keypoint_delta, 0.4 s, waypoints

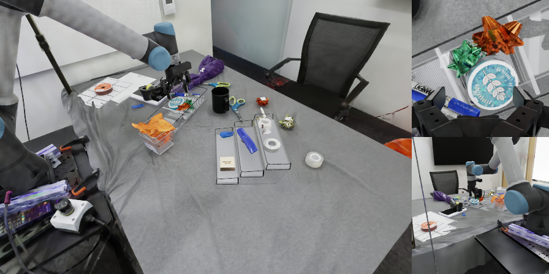R -156 528 878, 6 100 -6, -77 1 -63, 85. Camera 611, -4 67 74, 100 6 0

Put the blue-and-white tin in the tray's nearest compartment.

R452499467542464545553518529
